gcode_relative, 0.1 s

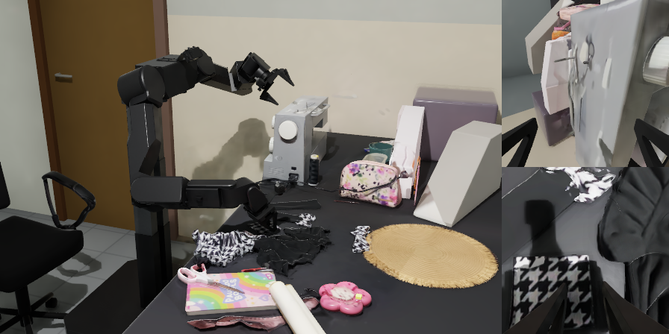R 470 -238 21, 32 39 -86, 77 -64 0, 36. L 346 300 333, 79 0 -61, -61 -3 -79, 99. Camera 948 -1725 793, -32 88 -34, 94 34 0

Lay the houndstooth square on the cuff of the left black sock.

T1 G91 G1 X0.6 Y-0.1 Z-1.7 A0.0 B0.0 C0.0 S33.0
T2 G91 G1 X0.0 Y0.0 Z0.0 A0.0 B0.0 C0.0 S99.1
